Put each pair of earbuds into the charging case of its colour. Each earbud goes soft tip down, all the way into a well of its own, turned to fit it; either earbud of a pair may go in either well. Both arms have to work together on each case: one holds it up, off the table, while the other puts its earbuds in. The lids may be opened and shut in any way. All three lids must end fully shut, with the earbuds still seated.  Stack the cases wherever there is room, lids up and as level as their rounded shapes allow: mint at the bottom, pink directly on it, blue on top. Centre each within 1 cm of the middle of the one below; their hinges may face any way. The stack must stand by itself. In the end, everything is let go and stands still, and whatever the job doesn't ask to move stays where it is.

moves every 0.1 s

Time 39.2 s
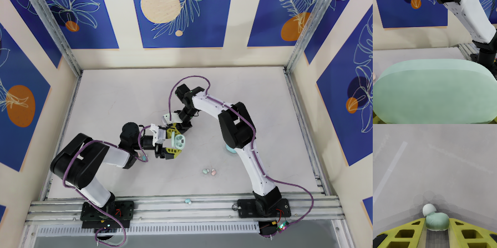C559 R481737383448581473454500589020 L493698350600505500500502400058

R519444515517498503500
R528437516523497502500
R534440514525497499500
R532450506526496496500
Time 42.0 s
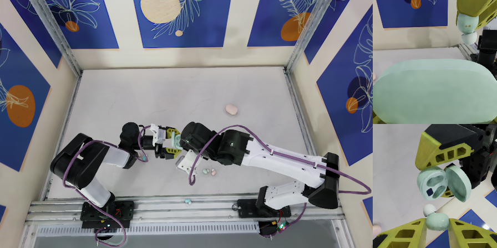C559 R497683345457575551420443517020 L493698350600505500500502400058

R490509510506503499500
R491507510506503499500
R493506510505503499500
R494505509505503499500
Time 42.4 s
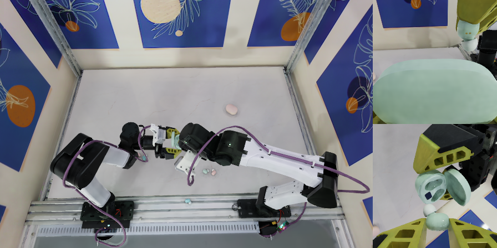C559 R496684345457574551420443516020 L493698350600505500500502400058

R494506509505503499500
R494505509505503499500
R496505508504502499500
R498502506503502500500
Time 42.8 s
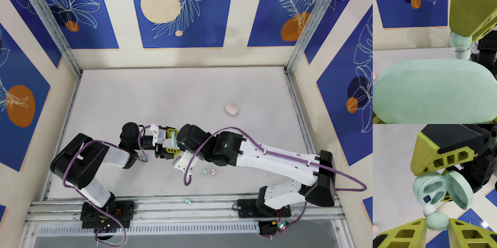C559 R495686347459573554419443516020 L493698350600505500500502400058

R499499503
R499499502
hold
hold
